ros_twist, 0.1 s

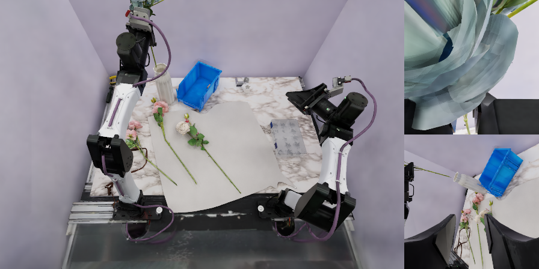R 342 -300 351, 85 52 -7, 24 -50 -83, 40. L 562 222 495, 94 -14 30, -11 -99 -12, 12. Camera -165 45 970, 49 -2 -87, -2 -100 1

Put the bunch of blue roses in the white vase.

right_twist: {linear: {x: 0.000, y: 0.000, z: 0.000}, angular: {x: 0.00, y: 0.00, z: 0.00}}
right_gripper: {position: 0.040}
left_twist: {linear: {x: -0.007, y: -0.002, z: -0.028}, angular: {x: 0.02, y: 0.01, z: -0.02}}
left_gripper: {position: 0.000}
